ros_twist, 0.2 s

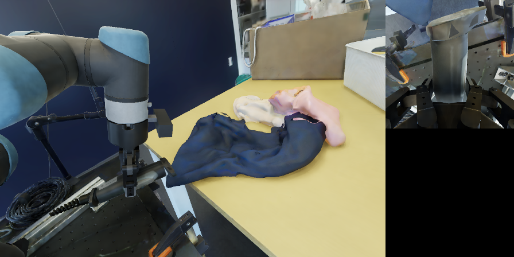R 300 6 89, -34 10 -94, -28 -96 0, 46. Camera 303 -361 362, 39 78 -49, 81 -54 -23

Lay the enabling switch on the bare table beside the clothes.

twist: {linear: {x: 0.194, y: 0.178, z: 0.065}, angular: {x: 0.00, y: 0.00, z: 0.16}}
gripper: {position: 0.006}
